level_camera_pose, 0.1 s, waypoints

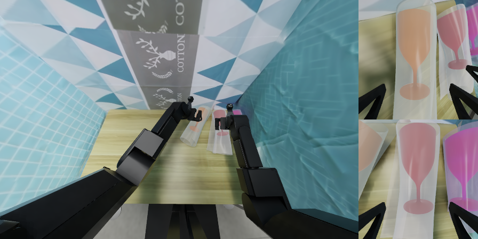R 281 551 278, 11 93 35, 99 -10 -6, 99. L 93 556 330, 56 82 10, 78 -48 -39, 99. Base. Camera 667, 0 87 50, 100 0 0
R570638319511593535599490494099 L523639333556582510578452461099 B500500500

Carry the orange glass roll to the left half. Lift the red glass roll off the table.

R570639320510593536599491494099 L523640334556582510578451460099 B500500501
